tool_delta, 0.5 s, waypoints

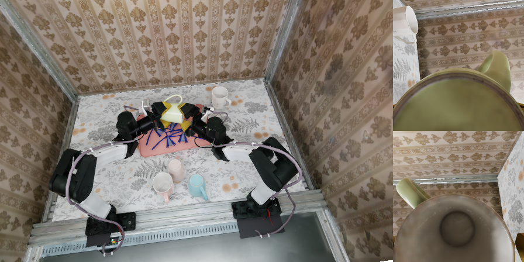R -80 723 543, -78 -4 62, -5 100 0, 92. L -125 716 551, 84 -3 54, 2 -100 -9, 79. Camera 961, -2 84 54, 100 2 0

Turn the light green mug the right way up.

R499494508503501499501 L500500500500500500459
